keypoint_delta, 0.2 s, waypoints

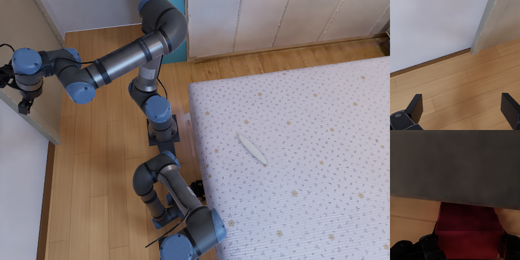R 112 1726 477, 89 29 34, 36 0 -93, 58. L -645 862 579, -46 88 10, 16 -2 99, 88. Camera 1228, 0 88 47, 100 0 0

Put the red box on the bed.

R495497500514500463485500538 L500500500500500500500500500
